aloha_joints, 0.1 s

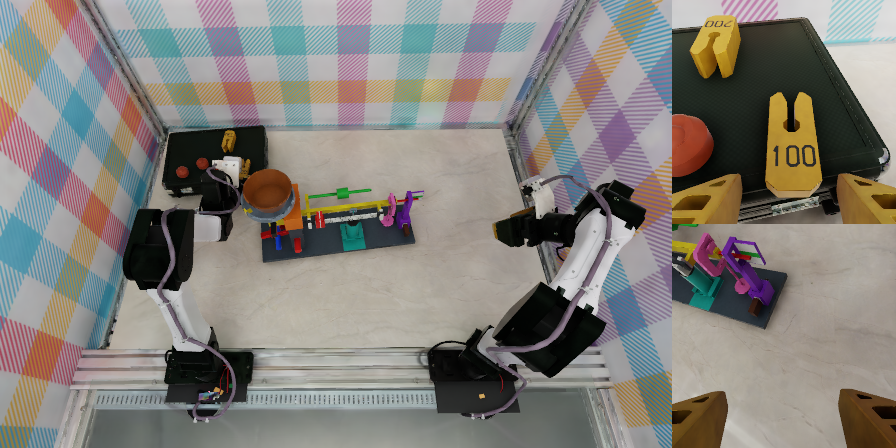R joints -40 77 73 -81 -47 -63, 255 -360 232, 52 51 -69, 49 -84 -24, 57. L joints -2 108 47 37 3 1, 496 277 80, 90 -8 -42, -9 -100 0, 48. Camera -163 1 960, 50 1 -87, -1 -100 -1
[-0.043, 1.891, 0.828, 0.642, 0.049, 0.014, 0.51, -0.705, 1.350, 1.283, -1.410, -0.816, -1.098, 0.62]

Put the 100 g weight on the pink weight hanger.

[-0.047, 1.916, 0.846, 0.667, 0.046, 0.012, 0.52, -0.713, 1.343, 1.282, -1.424, -0.878, -1.115, 0.62]
